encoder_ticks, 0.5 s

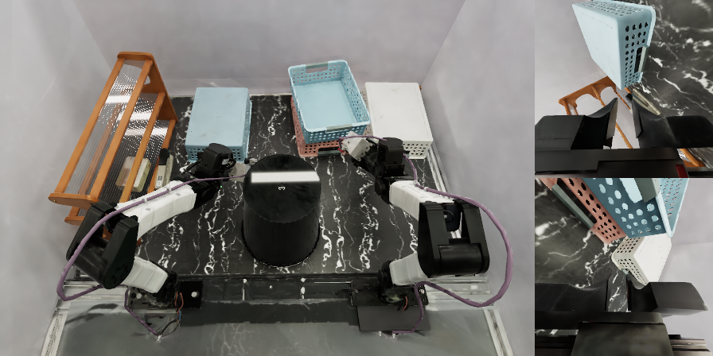R joints 2 83 36 16 -1 -55, 396 -313 100, 85 5 -52, 46 -54 70, 27. L joints -32 83 45 -3 -25 71, 371 201 132, 81 2 -59, -59 1 -81, 25. Camera -180 4 940, 51 2 -86, -1 -100 -2
2068,2991,2455,2226,2031,1421,27,1688,2994,2561,2017,1767,2857,25

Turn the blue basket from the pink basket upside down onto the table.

2232,2948,2485,2280,2189,1182,27,1688,2994,2561,2017,1767,2857,26
